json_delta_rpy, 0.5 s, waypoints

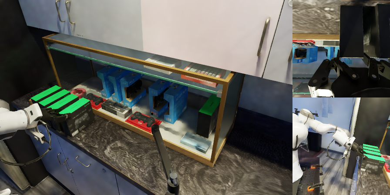R 586 -36 140, 77 -47 -42, 52 85 -1, 72. Camera -252 -552 793, 83 8 -56, 6 -100 -6

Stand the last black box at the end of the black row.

{"arm": {"position": {"x": -13.9, "y": -37.7, "z": 40.5}, "rotation": {"roll": 3.7, "pitch": 5.4, "yaw": 0.4}, "grip": 0.97}}
